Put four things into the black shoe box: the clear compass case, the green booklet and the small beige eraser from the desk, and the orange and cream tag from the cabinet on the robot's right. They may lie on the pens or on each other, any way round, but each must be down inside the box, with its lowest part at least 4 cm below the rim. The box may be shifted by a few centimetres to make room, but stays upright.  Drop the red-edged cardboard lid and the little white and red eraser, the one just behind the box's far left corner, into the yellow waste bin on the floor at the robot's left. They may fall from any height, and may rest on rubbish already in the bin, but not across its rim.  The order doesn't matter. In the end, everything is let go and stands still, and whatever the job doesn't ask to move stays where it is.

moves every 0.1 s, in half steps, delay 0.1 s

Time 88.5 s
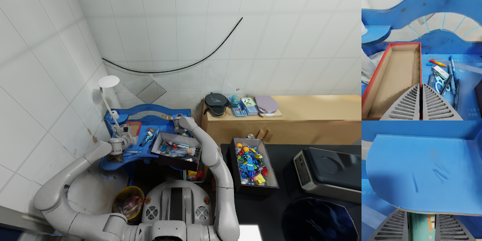C547 R491753458503584555600495502058e534683346 L405734428503570571600500496003e360656297

R504510507
R503510505
R502512504
R502512504e499514503
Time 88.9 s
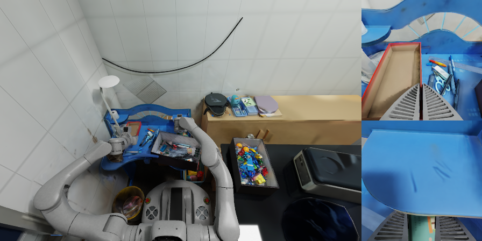C547 R491755458503584554600495502058e534684346 L405734428503570571600500496003e360656297

R503510505
R504510503
R503508501
R500500500
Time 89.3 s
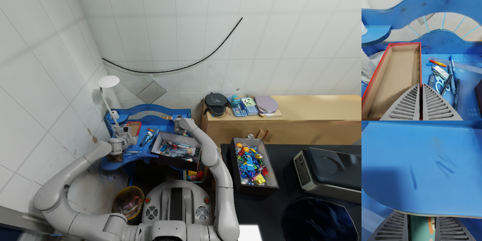C547 R491757458503584555600495502058e534685346 L405734428503570571600500496003e360656297

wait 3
R500504500
R500500500
R500500500
R500498500
R500496500
R500494500
R500496500
R499498498
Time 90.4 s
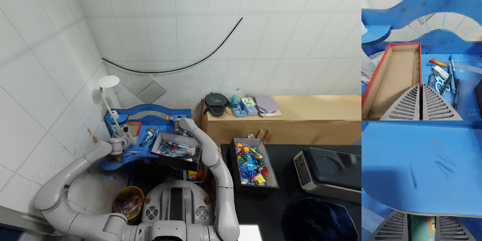C547 R491757458503584555600495502058e534685346 L405734428503570571600500496003e360656297

R497498499
R491498500
R484498500
R481500499
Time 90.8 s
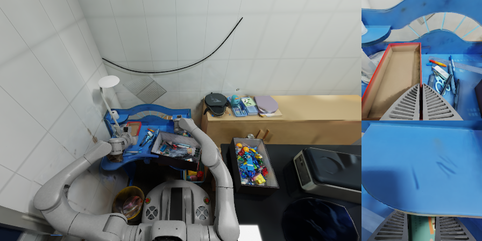C547 R490757459504584555600495501058e533686346 L405734428503570571600500496003e360656297

R481500499
R481500499
R481500499
R491484496
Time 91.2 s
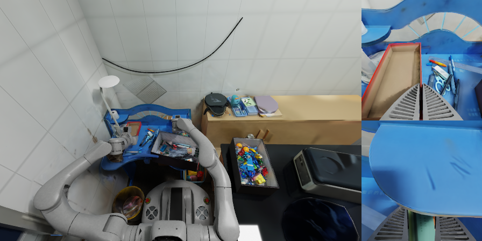C547 R487757459504584555600495502058e530686346 L405734428503570571600500496003e360656297

R501468493
R506472499500496504517
R509486504500494509517
R509494504501496506510
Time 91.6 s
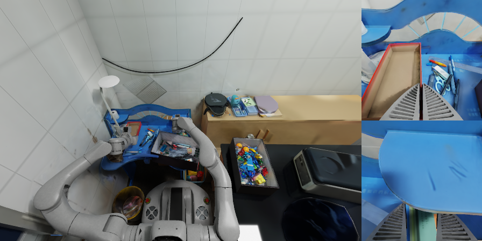C547 R487754457500584554600497504072e532685346 L405734428503570571600500496003e360656297

R510494506501498506520
R508492507503496510519
R510490506501498506510
R509490509503500505511e516502500
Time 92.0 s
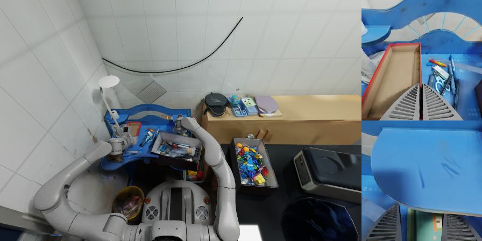C547 R489755458495584554600501507091e538684346 L405734428503570571600500496003e360656297

R506492506503498505510
R506500503500500504506
R503498505
hold
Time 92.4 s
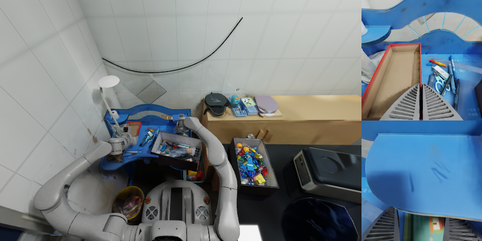C547 R490754458493583555600503508099e541684346 L405734428503570571600500496003e360656297

hold
R497496499
hold
hold
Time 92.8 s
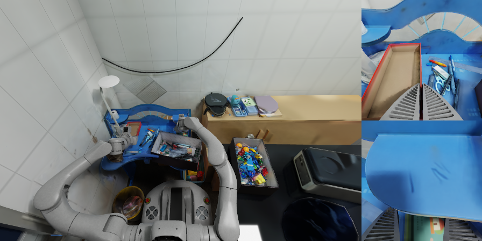C547 R490754458493584555600504508099e540684346 L405734428503570571600500496003e360656297

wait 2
R503500501500502496492
R504500500499504494492
R504504495497506490484
R508510493497508486484
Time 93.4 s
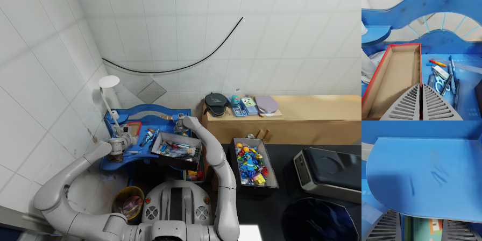C547 R490753459497584554600500505085e537685346 L405734428503570571600500496003e360656297

R504514495496506489484
R500514496497502495484e471512502
R501514497498500496489
R502512499
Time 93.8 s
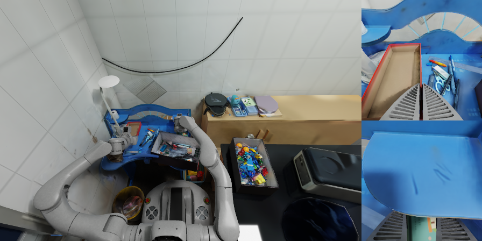C547 R491754458503585553600496502060e531686346 L405734428503570571600500496003e360656297

R502512499
R501512497
R503510501
R505510502
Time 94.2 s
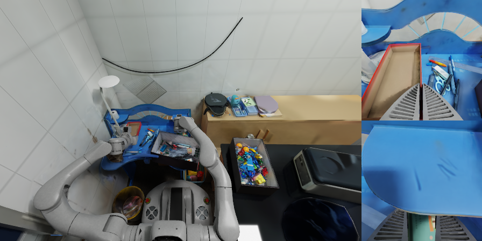C547 R490756458503585553600495502060e531687346 L405734428503570571600500496003e360656297

R505510502
R505510502
R506510503
R505510502
